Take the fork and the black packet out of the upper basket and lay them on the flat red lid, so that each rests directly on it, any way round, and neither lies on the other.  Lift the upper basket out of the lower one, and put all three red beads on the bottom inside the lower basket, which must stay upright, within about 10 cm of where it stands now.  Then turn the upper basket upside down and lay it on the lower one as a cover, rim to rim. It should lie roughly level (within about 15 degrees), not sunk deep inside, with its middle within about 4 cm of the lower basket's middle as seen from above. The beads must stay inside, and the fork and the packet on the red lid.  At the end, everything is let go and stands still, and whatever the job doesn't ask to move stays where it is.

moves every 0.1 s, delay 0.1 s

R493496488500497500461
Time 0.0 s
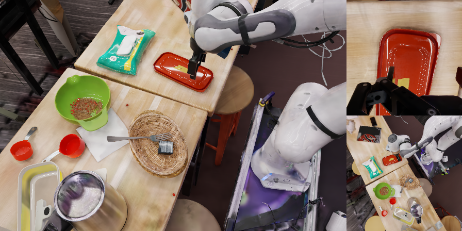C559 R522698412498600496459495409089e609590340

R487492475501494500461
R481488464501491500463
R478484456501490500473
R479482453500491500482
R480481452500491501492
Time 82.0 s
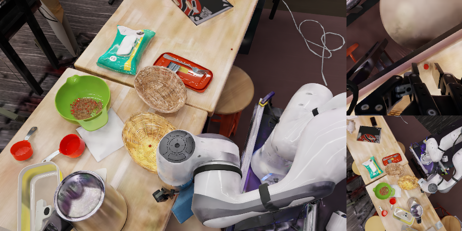C559 R502712304499600501418500442027e613599308

R497509497
R498507497
R498505497
R498505497499500499474
R498505497499500499474
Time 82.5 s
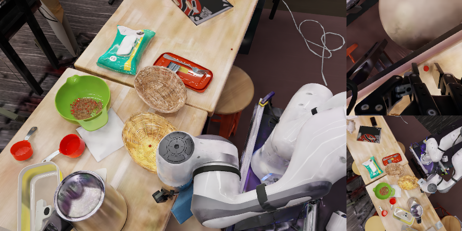C559 R501713304499600501418499442024e611599308

R499505498499500499476
R499506498499500499485
R501503498499499499495e495497503
R501503498499499499495
R501503498499500499495
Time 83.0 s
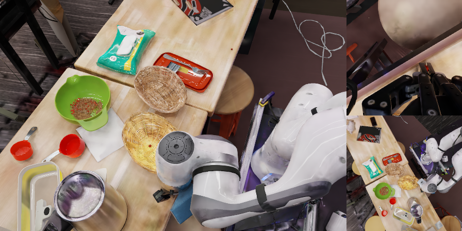C559 R501713304499600501419499442005e612599308

R501503498
R501503498
R501503498
R501503498
R501491498
R501479498
R501466498
R501455498
R502448499
R504445500
R505458502503499500495
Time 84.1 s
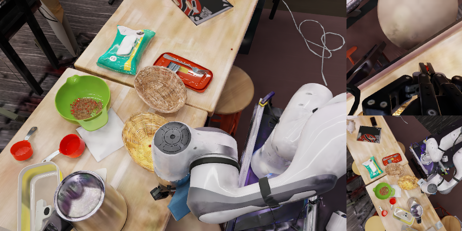C559 R500703303500600497418498443005e614599308

R506470503503499500495
R507482504503499499495
R507487504503499499495
R506488504
R506488503
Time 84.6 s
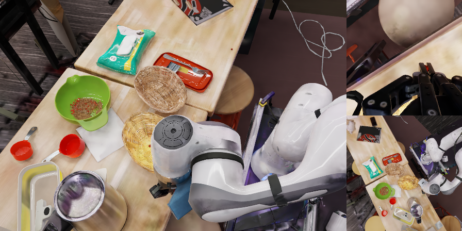C559 R500698303499600499419499442005e617601308

R505489502
R503492501
R502496501
hold
hold
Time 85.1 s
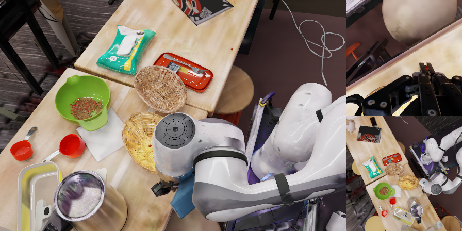C559 R501695304499600500419500441005e619601308

hold
hold
hold
hold
hold
hold
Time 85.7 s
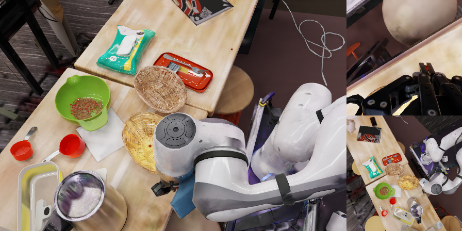C559 R501695304499600501419500442005e619601308

hold
hold
R496495510
R492488520
R489483529
R486481534
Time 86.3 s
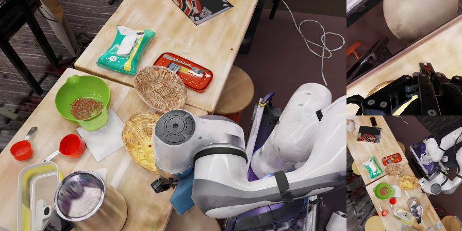C559 R500693308499600502418500443005e618601308

R484483536
R483486536499497499496
R483492536498497499496
R484497536498497499496
R484505534498497499496
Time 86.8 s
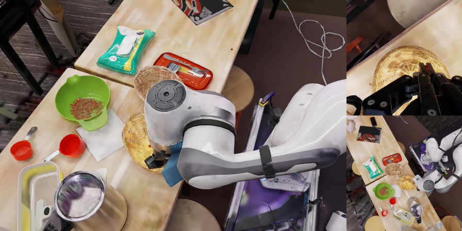C559 R496689322500600501417500445005e614599309

R483511531499496500496
R483519527499496500496
R484526524499496501496
R486531520499496501496
R488532517500496501496
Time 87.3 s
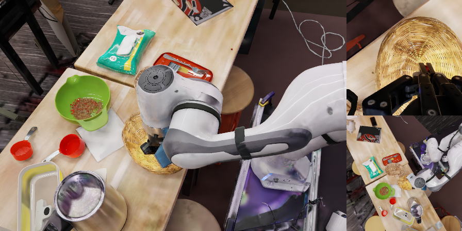C559 R492696332501600500417501445005e606596312

R490529513500496501496
R491520509501496502496
R492517507501496502496
R493514505501496502496
R494514505501496502496
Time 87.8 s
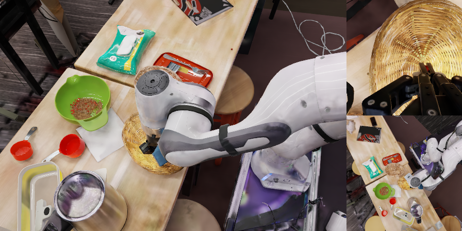C559 R491703335502600500417501444005e600593315

R494513505501497502496
R494513506501497502496
R494512506501497502496
R494512506501497502496
R494510505501497502496
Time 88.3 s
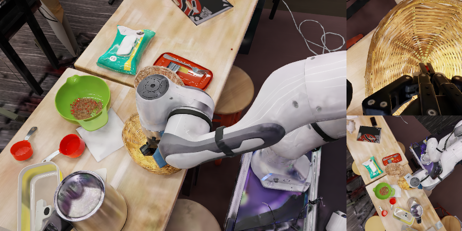C559 R491707335502600500417501444005e598593316

R495507504501497502496
R495505504501497502496
R495503504501497502496
R495502504501497502496
R495502504501497502496
R495502504501497502496
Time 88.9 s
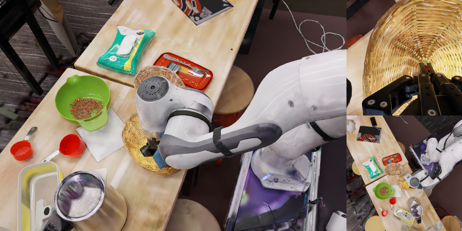C559 R491709336501600500417501444005e597593317

R496502504501497502496
R497501502
hold
hold
hold
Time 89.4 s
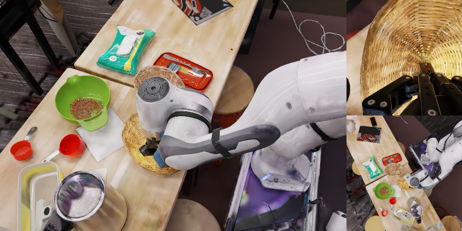C559 R490709337500600501419500442005e597593316

hold
R500500499499501500522
R500500499499501500522
R500500499499501500521
R500500499499500500511
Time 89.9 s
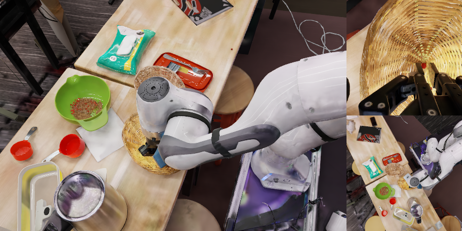C559 R490709337500600501419500442024e597593316

hold
hold
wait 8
R505488507
R509476514
R513465520
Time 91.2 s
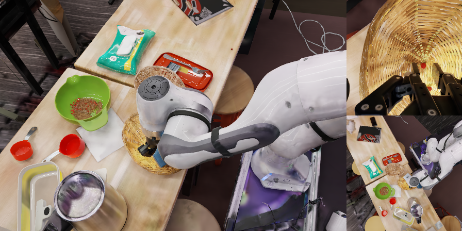C559 R490708338500600500419500442026e598593316

R516457521
R518455520
R519456520
R521461522
R523465525
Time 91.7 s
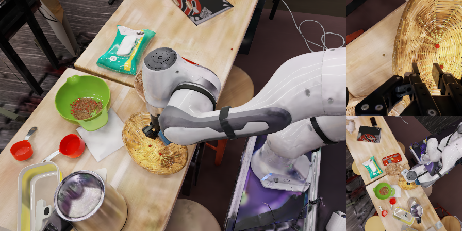C559 R494695347499600498418498442026e604595313

R524470528
R526474531503500499500
R527480534503500498500
R529484537503500498500
R531490540503500498500
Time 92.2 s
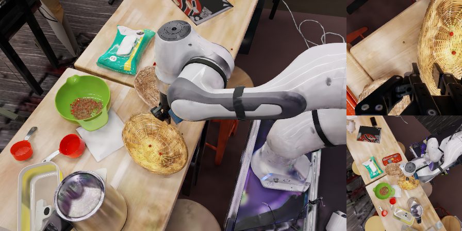C559 R501687358498600498419497442026e610597310

R532493542503500498500
R533495542503500498500
R533496542503500498500
R533497541502500498500
R534497541e506502500
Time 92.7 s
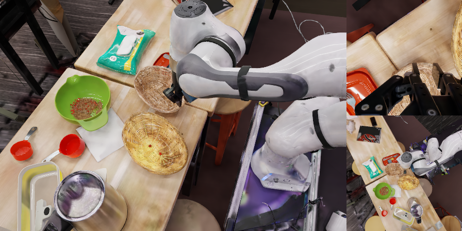C559 R510686373498600499419498442026e611597310

R533497541e505501501
R533497541
R532497541
R531498542503500498500
R530498542502500498500
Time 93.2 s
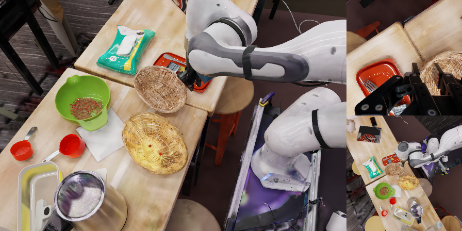C559 R520685388498600499418498442026e610597311

R529499543
R528500543
R527500545
R525500546
R524499546
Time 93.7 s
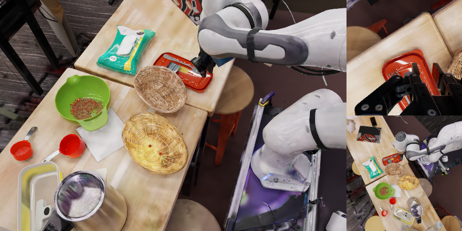C559 R531686403498600499418498442026e608596313

R523498547
R523498548
R524499548
R524501548
R524503547
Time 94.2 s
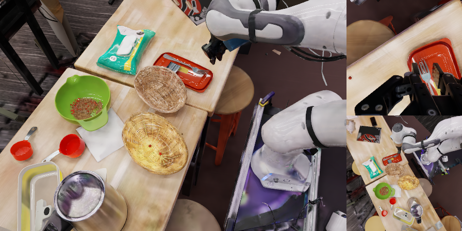C559 R540686417498600499418498442026e604593319

R523505547
R523508547
R523510547502499498500
R523513546501499497500
R523515545501499497500
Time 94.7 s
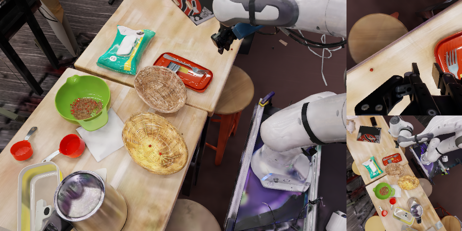C559 R548689432497600500418498442026e599590328

R523517545501500497500
R523519545
R522519543
R519518539501499497500
R516515534501499497500
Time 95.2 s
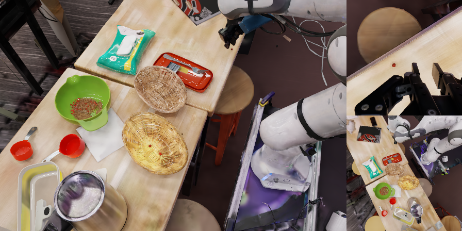C559 R556696445497600499418498443026e595588338

R511509526501499497500
R509507522501499497500
R508505520502499497500
R509505519502499498500
R509504518
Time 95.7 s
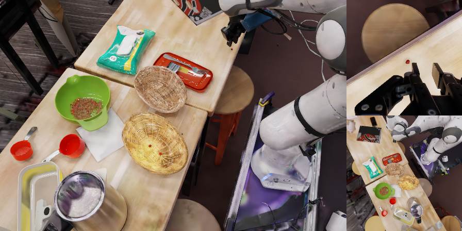C559 R559700451498600499418498442026e593588345

R509504516
R508504516
R507504515
R506504515
R505502513
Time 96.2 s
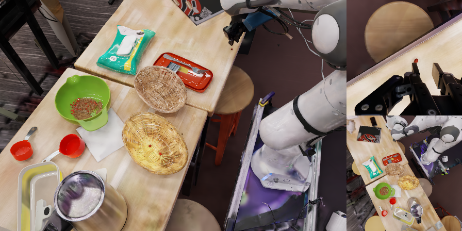C559 R561702454498600500418498442026e592588348

R504501511
R503500509
R502499508
R502499507
R502499507
R502499506
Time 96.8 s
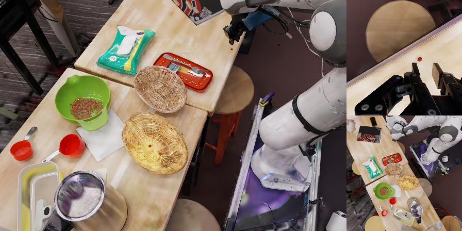C559 R561702455498600500418499442026e591588349

R502500504
R501500502
hold
hold
hold
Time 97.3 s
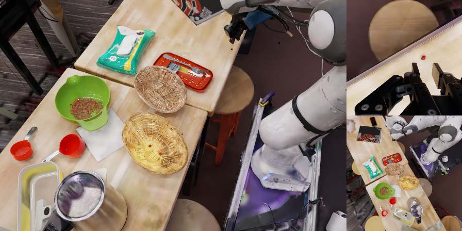C559 R562702456500600501419500441026e591588350

hold
R497513497
R496527495
R496533494
R497534493
R497525495
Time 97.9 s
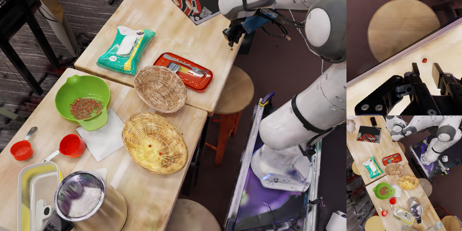C559 R562709456500600501419501441026e590589353

R498517496
R498511496
R497509495
R497506495
R497505495
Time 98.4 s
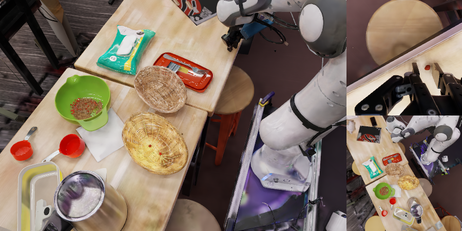C559 R562714456501600501419501441026e589589356

R497505495500502501474
R497505495500502501474
R498505494499502501477
R499505494499502501486
R499505494499502501495
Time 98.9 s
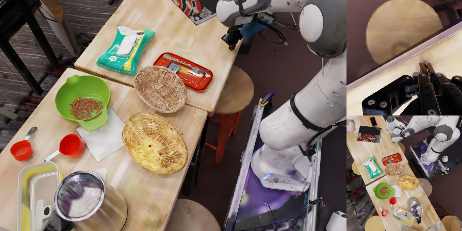C559 R561713457501600501419501441005e589589355

R499505495
R499505495
R499505495
R499505495
R499505495
R499505495
R499493495
R499481495
R499468495
R499456494
R500448494
R500446494
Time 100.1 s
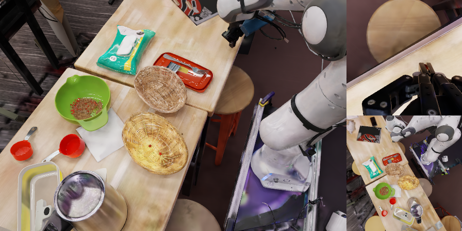C559 R561706457500600501419500442005e590589353

R501459493
R501473493
R502485493
R502492494
R502493495
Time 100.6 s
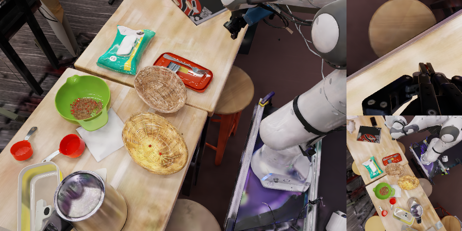C559 R561698456499600501419500442005e592588348

R501493496
R501493498
R501495498
R500498499
hold
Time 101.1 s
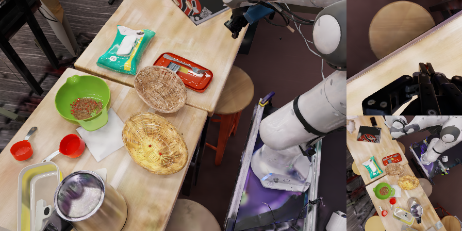C559 R561696455499600500418500442005e592588347

hold
hold
hold
hold
hold
R501502500
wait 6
R490499492
R480497482
R471495472
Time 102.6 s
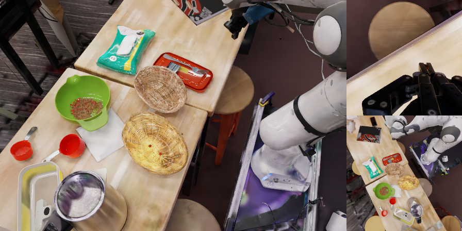C559 R560696454500600500418500442005e592588345

R467492465
R466490461
R467489458
R469490457
R470490456
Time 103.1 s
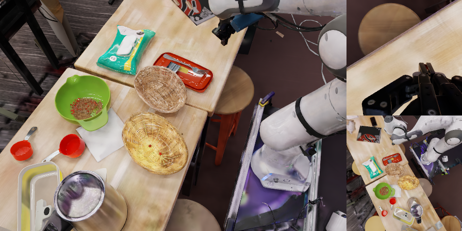C559 R547695443502600501419502442005e593588340

R470491455
R470492454
R471492453
R472492452
R473493451
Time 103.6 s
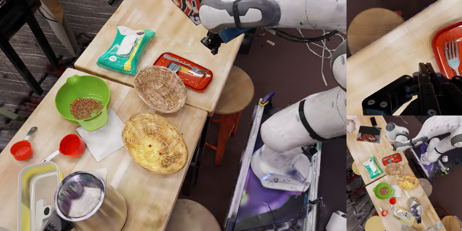C559 R537694429502600501419502442005e596589332

R474493451
R475493451
R475493450
R476494450
R476494450
